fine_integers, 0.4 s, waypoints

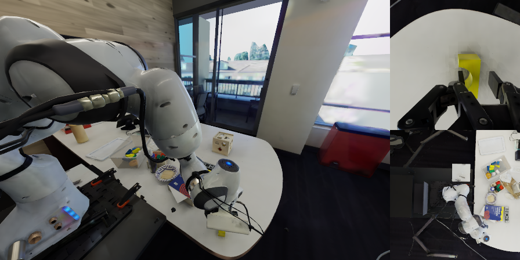R 322 -468 32, -1 1 -100, -37 93 1, 40. Camera -6 -540 655, 78 45 -44, 49 -87 -1
32230,-46848,3194,5966,-30804,-114,3976

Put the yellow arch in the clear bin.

32488,-47110,2755,5896,-30865,-98,3972
